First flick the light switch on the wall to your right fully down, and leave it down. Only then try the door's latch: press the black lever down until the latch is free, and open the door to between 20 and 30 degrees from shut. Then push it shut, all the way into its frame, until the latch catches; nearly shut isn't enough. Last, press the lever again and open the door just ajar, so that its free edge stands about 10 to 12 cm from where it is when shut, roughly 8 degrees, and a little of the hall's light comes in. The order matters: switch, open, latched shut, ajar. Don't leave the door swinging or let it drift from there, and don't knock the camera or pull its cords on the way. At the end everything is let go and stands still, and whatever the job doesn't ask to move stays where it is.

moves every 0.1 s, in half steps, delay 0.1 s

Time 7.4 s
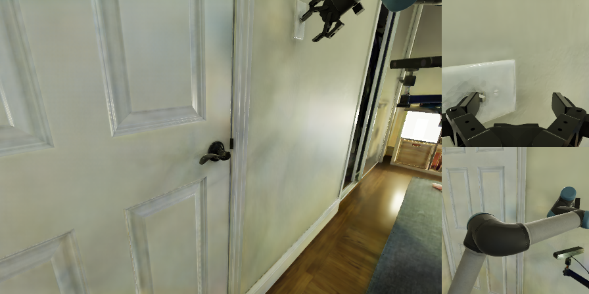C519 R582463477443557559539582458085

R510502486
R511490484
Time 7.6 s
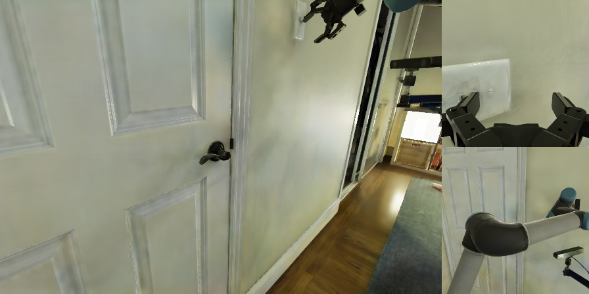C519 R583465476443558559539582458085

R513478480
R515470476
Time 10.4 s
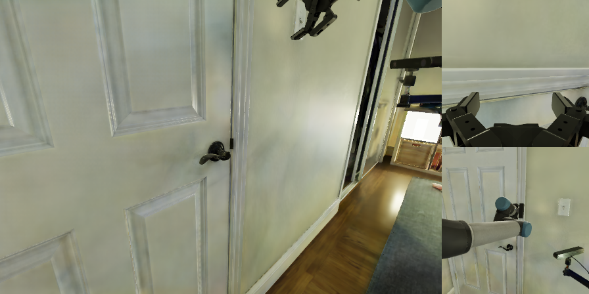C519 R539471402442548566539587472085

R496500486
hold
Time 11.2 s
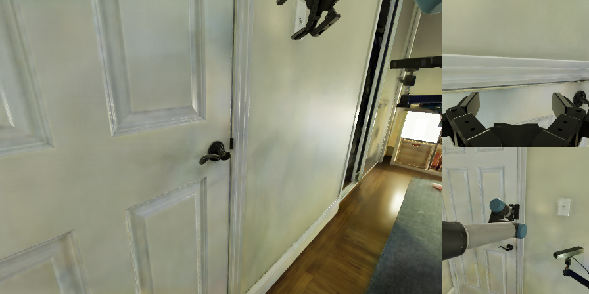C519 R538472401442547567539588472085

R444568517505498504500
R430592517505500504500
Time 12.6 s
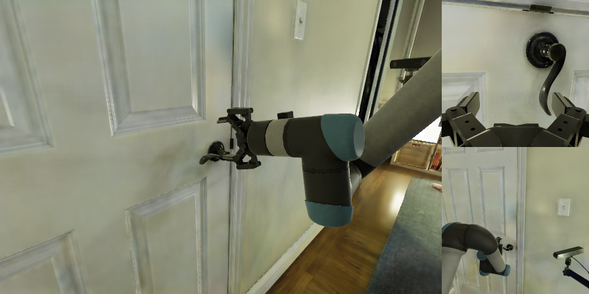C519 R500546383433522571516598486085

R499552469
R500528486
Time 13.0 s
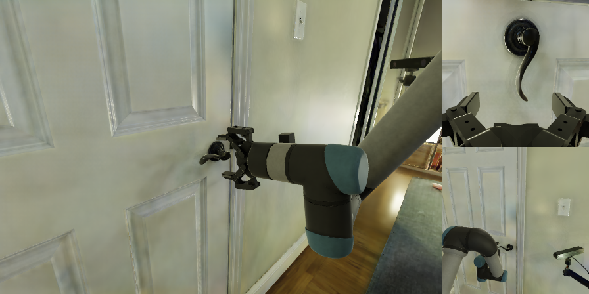C519 R500551379432520571515598487085

R501510497
R502510499
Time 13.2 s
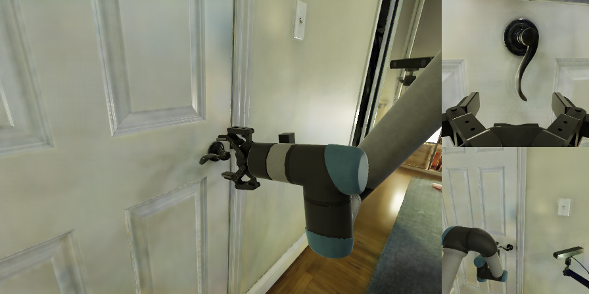C519 R500551379432520571515598486085

R500508500
R500506500
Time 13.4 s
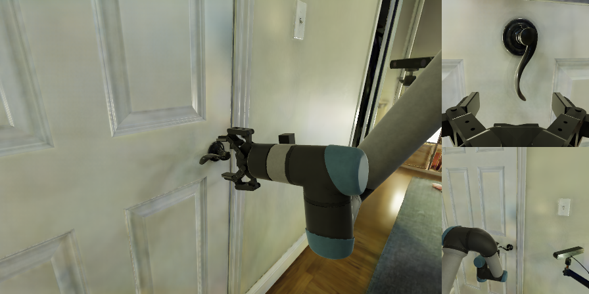C519 R500552379432520571515598486085

hold
hold
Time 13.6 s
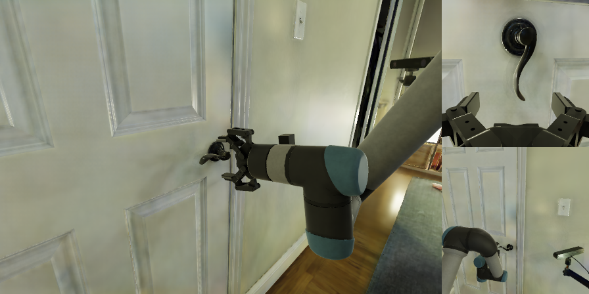C519 R500552379432520571515598486085

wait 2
R494504509500500500460
R488506515500500500460
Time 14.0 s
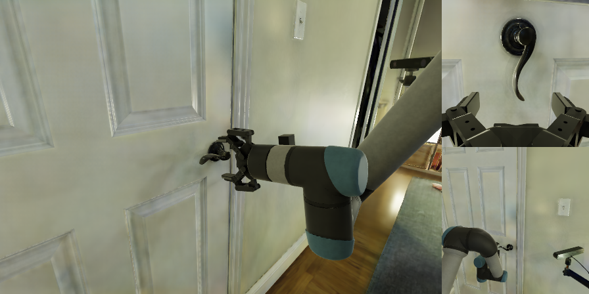C519 R499552379432521571515598486084

R484506520502500499460
R486506519502500499460
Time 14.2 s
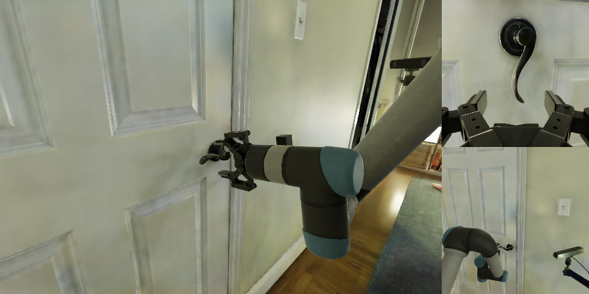C519 R498553381432520571515598486052

R487506518502500499475
R489506516499500498483
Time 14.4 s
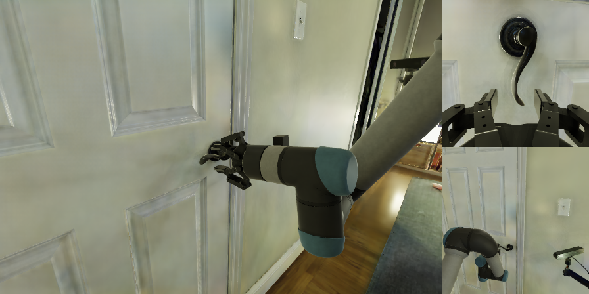C519 R497554382432520571515598487033

R490504514499500498495
R490502514
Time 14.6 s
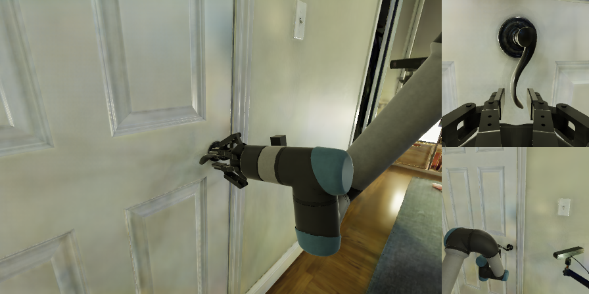C519 R496554383432521571516598486028

R490500511
R490502511
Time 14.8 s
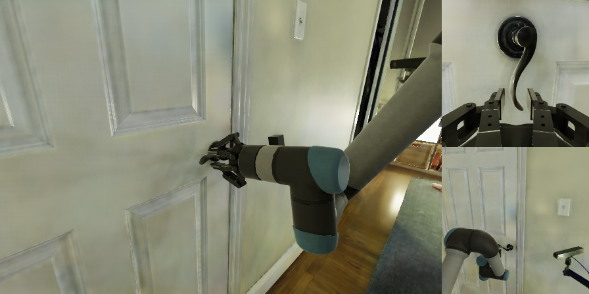C519 R495554384432521571516598486028

R492502510
R494502509
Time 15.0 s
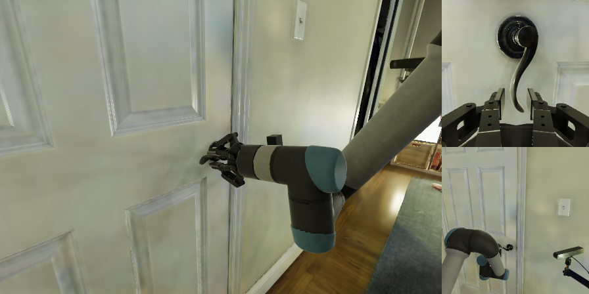C519 R494555385432521571516598486028

R494500509
R494500509
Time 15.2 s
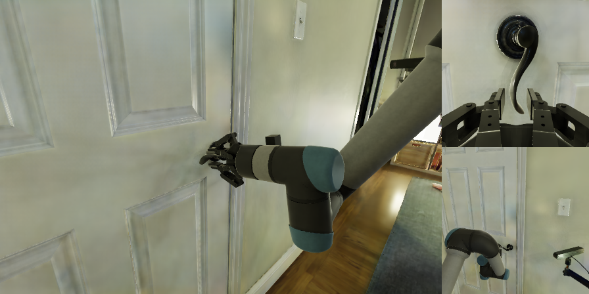C519 R494555385432521571516598486028

R494500509
R495502508
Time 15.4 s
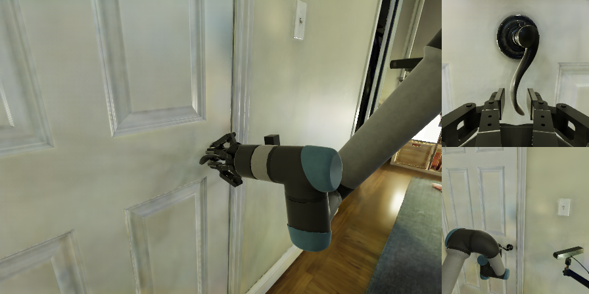C519 R493555386432521571516598486028

R496502505
R496500505
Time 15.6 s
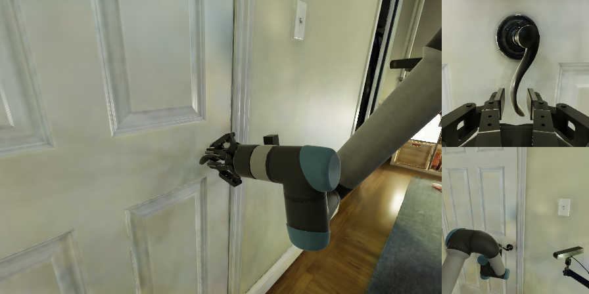C519 R493555386432521571516598486028

R496500505
R494500506
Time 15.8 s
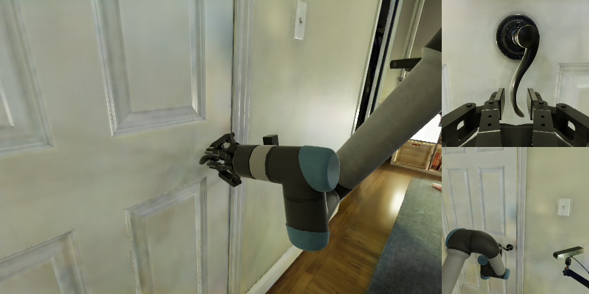C519 R493555387432521571516598486028

R495502508
R495500508
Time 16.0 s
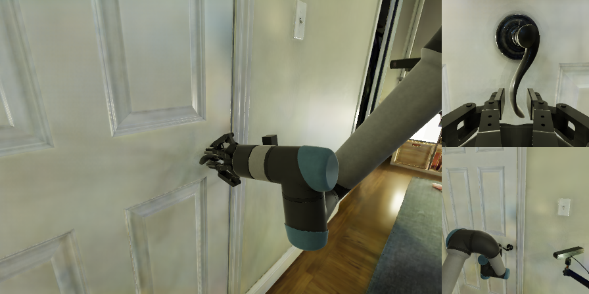C519 R492555387432521571516598486028

R497500507
R496500505
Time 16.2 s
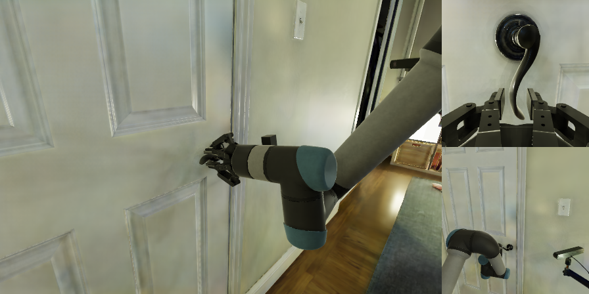C519 R492555388432521571516598486028

R496500505
R494500506
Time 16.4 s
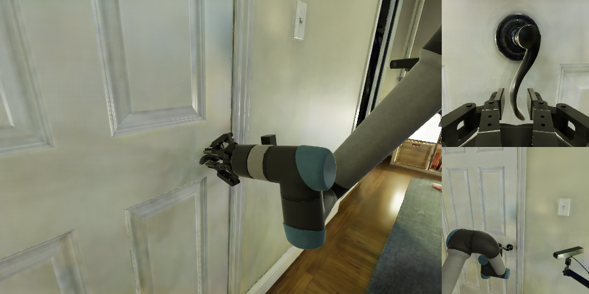C519 R492555388432521571516598486028

R496500505
hold
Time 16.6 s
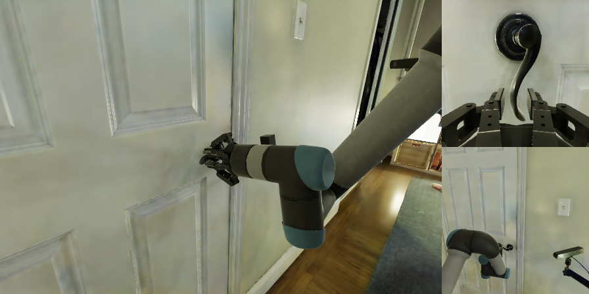C519 R491555388432521571516598486028

hold
hold
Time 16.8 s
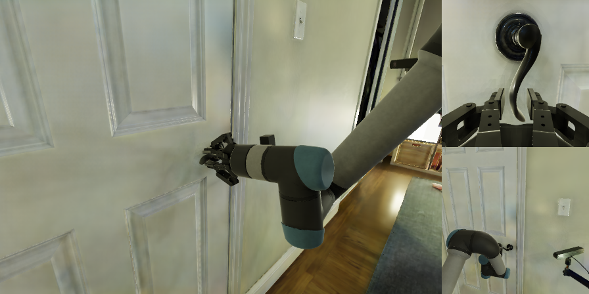C519 R491555388432521571516598486028

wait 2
R500500500500500500473
R500500500500500500473
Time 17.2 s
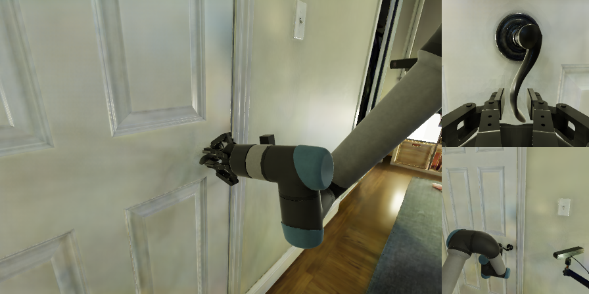C519 R491555388432521571516598486027

R500500500500500500473
R500500500500500500489
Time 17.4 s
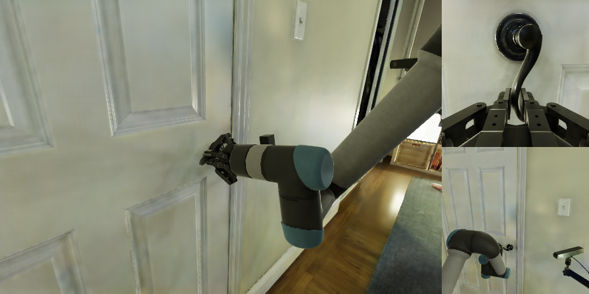C519 R491555388432521571516598486011

R500502500500500500489
R500502500500500500489
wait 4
R501512497511500488490
R501522497521500477490
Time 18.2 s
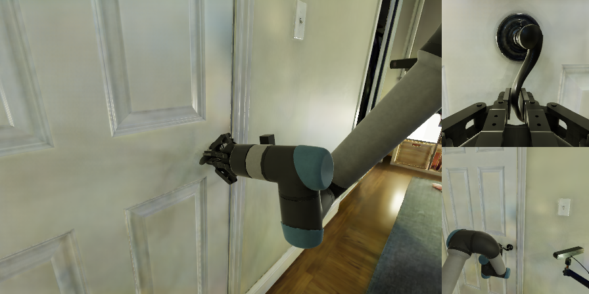C519 R491555388433521571517598488011

R501530497530500469490
R502530499530502469490
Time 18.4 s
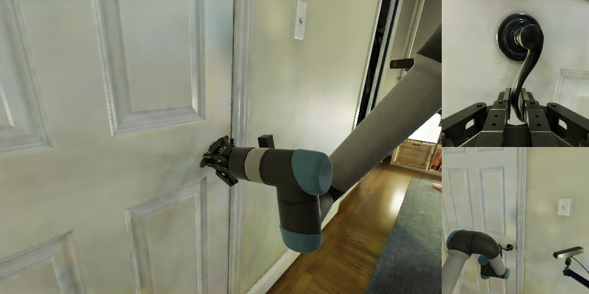C519 R491558388435520573527596497011

R503532501530502469490
R507532503529502467490
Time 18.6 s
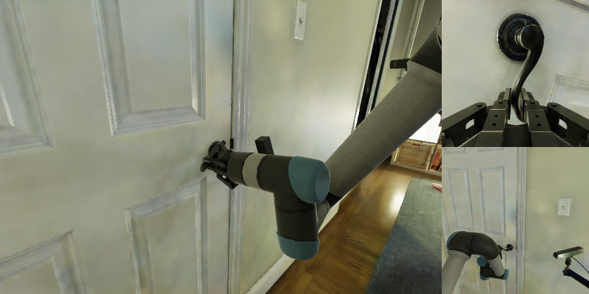C519 R491560388437519575536593507011

R508532505529500467490
R508532505529500467490
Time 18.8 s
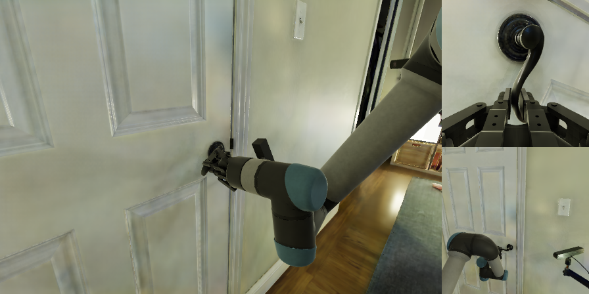C519 R492563388439518577545588515011

R512530507530500469490
R512530507528502470490
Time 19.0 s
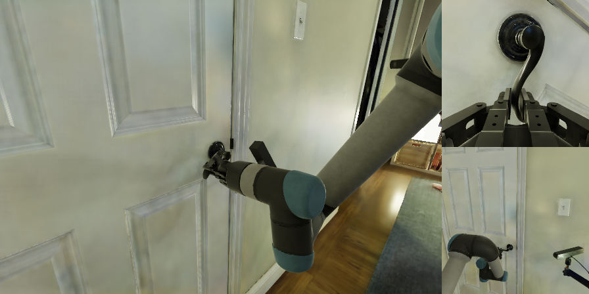C519 R492565389440517578554581524011

R516526502522502474490
R518520498518504479490
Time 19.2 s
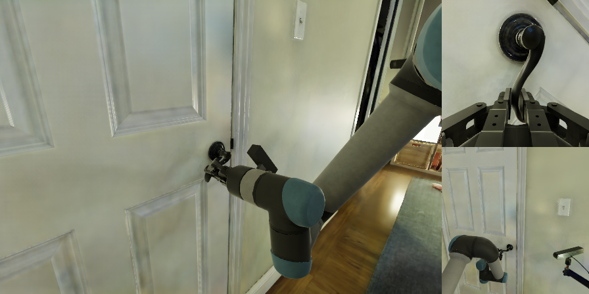C519 R493567389442515580560574530011

R522512486506506491490
R522506479500506500490
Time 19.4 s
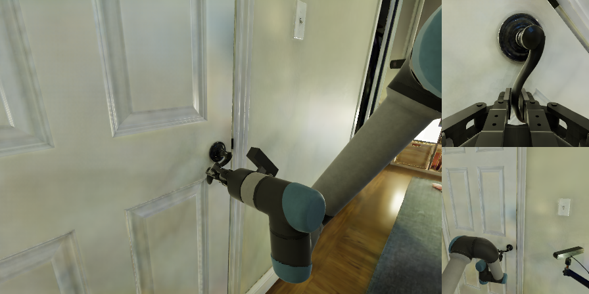C519 R495568388443514581564570533011

R524502475493506507490
R520500475493506504490
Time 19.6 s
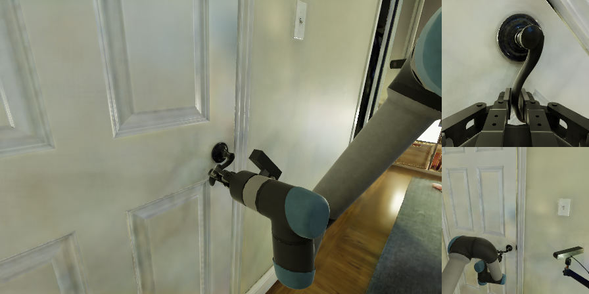C519 R496568386444514582563572530011

R520500475493506504490
R520500475495506503490
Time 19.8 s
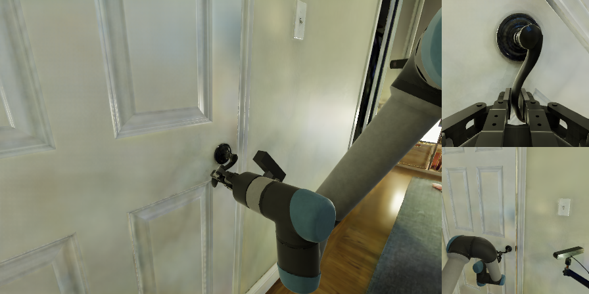C519 R498567384446515583562573528011

R520500473495506503490
R520498473495506503490
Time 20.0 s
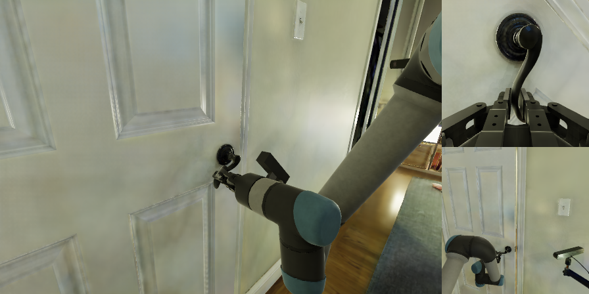C519 R500567382447515583562574526011

R519498471495506503490
R519498471496506505490
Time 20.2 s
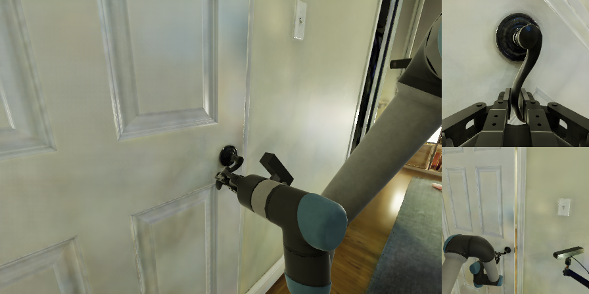C519 R501567379448516584561576524011

R516498478498506504490
R517498475497504502490
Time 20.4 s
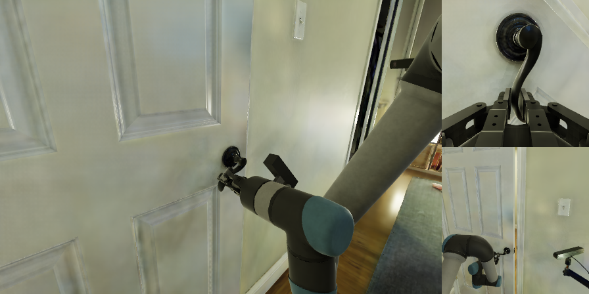C519 R503567377449516585560577522011

R517498475497504502490
R518496469495506503490
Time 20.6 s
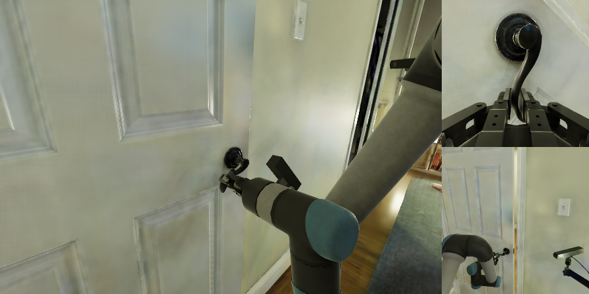C519 R504567375450516585560577521011

R518496469496506505490
R518496469496506505490
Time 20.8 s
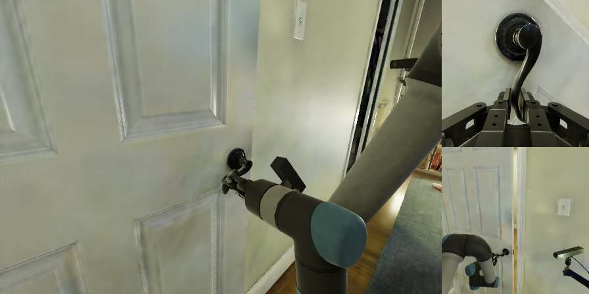C519 R506566373452516586559578518011

R518498469496506505490
R515498476497506502490
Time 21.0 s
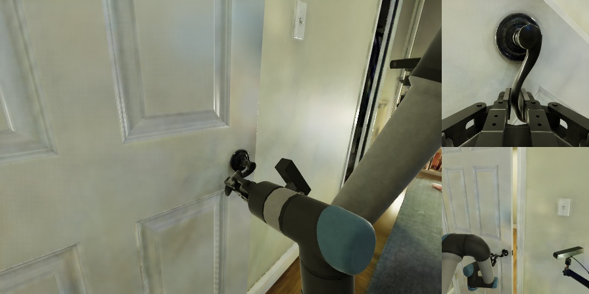C519 R507566370453516587558580517011

R515498476497504502490
R514498474497504502490
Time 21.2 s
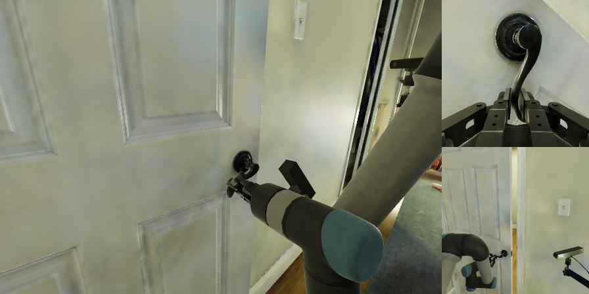C519 R508566368454517587558580515011

R517496470496506505490
R517496468496506505490
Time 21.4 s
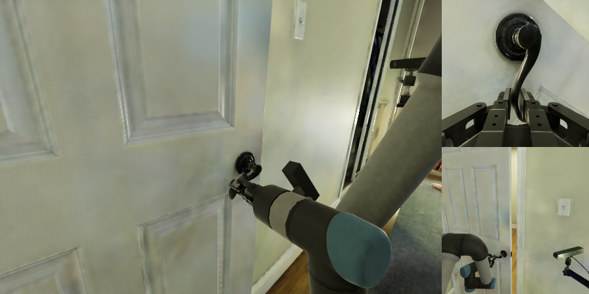C519 R510566366455517588557581513011

R517496468496506505490
R517496468496506505490
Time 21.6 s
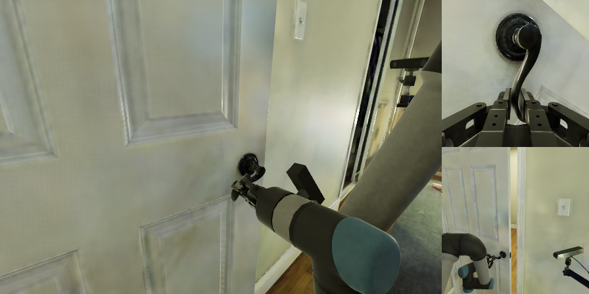C519 R511565363456517588556582512011

R513496475498504504490
R513496475498504504490
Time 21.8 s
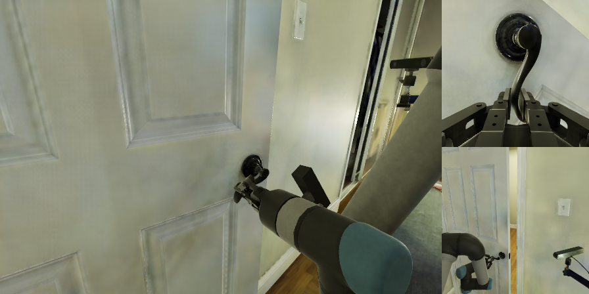C519 R512565360458517589555583510011

R513496472498504504490
R516496469496506505490
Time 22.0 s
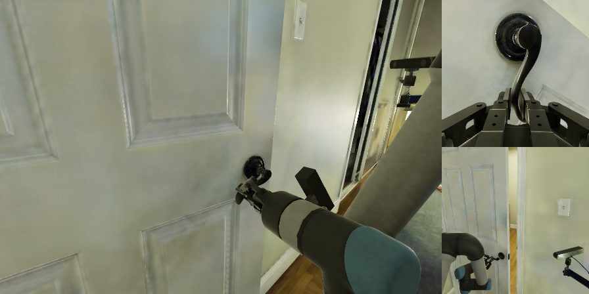C519 R513565358458517589554584509011

R516496469496506505490
R516496469496506505490
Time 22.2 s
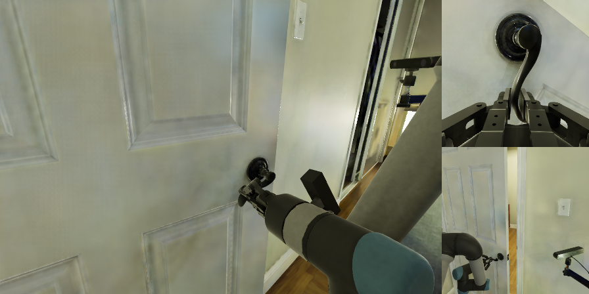C519 R515564356460517590552585507011

R517496468496504505490
R513498475
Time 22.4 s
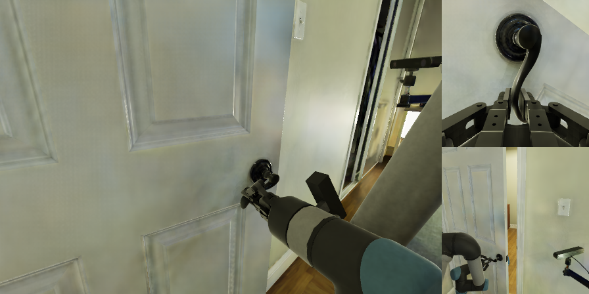C519 R516564353461518590551586505011

R512496474497504502490
R512496474498506504490
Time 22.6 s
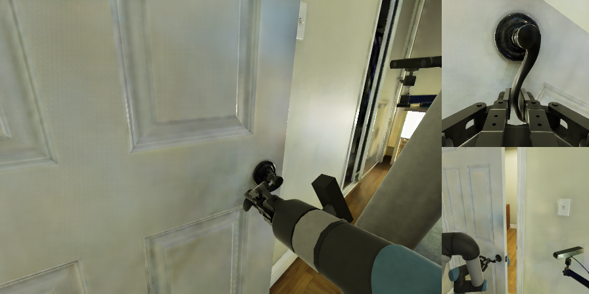C519 R517564351461518590550586504011

R514494467496506505490
R514496467498506504490
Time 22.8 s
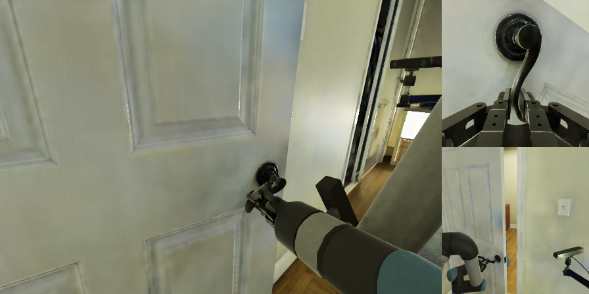C519 R518564349463518591549587502011

R514496467498506504490
R514496467498506504490
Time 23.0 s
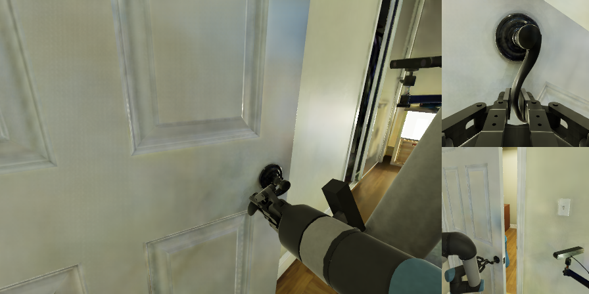C519 R519563346465518592548588501011

R510496475498504504490
R510496475498504504490
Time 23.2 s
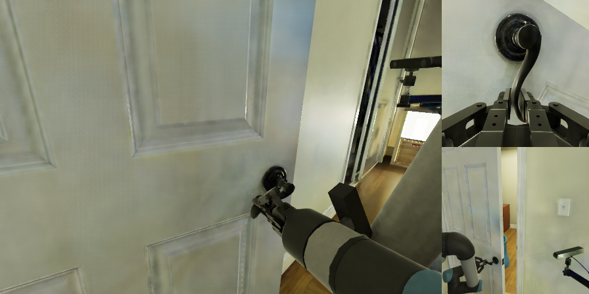C519 R520563343466519592547588499011

R510496475498504504490
R511496469496504505490
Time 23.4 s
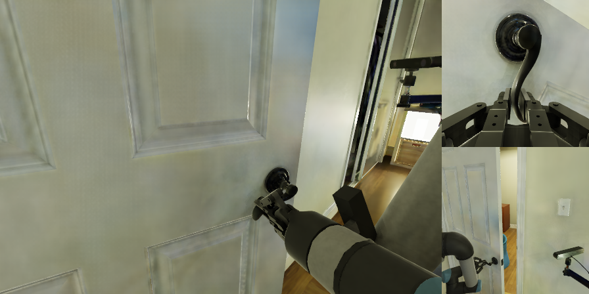C519 R521563341467519592546589498011

R512494471498504504490
R510494472498504504490
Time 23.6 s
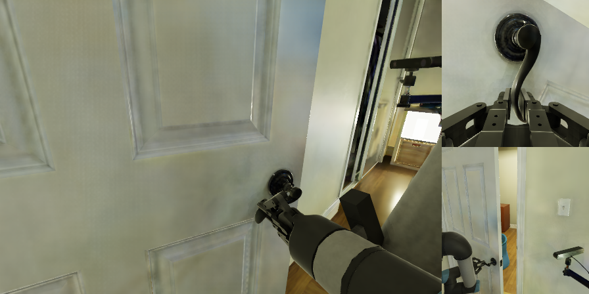C519 R522563339468519593544590497011

R508496476498504504490
R508496478498504504490
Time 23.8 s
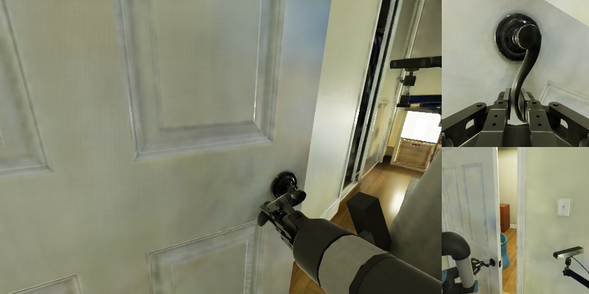C519 R523562336469519593543590496011

R507496481
R506496484499502503490
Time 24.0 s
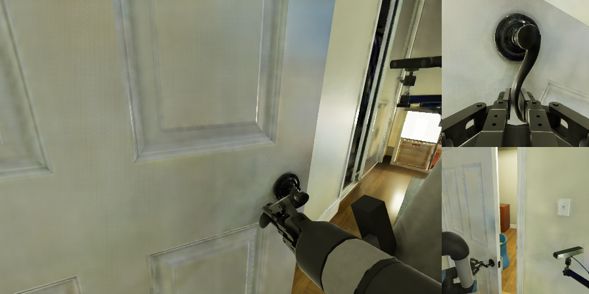C519 R523562335470519593542590495011

R505490485496502512490
R503484486491502520490
